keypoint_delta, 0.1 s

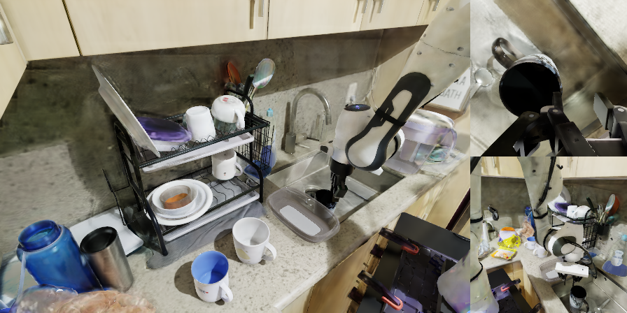R 358 578 678, 2 100 5, -16 5 -99, 39. Camera 791, -1 52 86, 100 1 0

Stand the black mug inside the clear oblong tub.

R499514511495498510499500501
